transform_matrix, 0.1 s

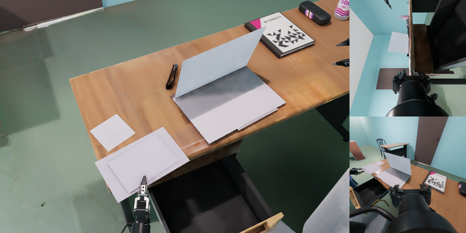R 303 -456 195, 76 29 -58, 37 -93 3, 88. L 468 186 4, 71 -71 1, 0 -1 -100, 30. Camera 104 418 846, 44 -43 -79, -69 -72 0
right matrix: 0.530 0.370 0.763 0.303 0.236 -0.929 0.286 -0.456 0.814 0.029 -0.580 0.195; gripper: 0.088
left matrix: -0.707 -0.002 0.707 0.468 -0.707 -0.009 -0.707 0.186 0.008 -1.000 0.005 0.004; gripper: 0.030

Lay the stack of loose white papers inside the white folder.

left matrix: -0.713 0.004 0.702 0.473 -0.702 -0.003 -0.713 0.192 0.000 -1.000 0.005 0.005
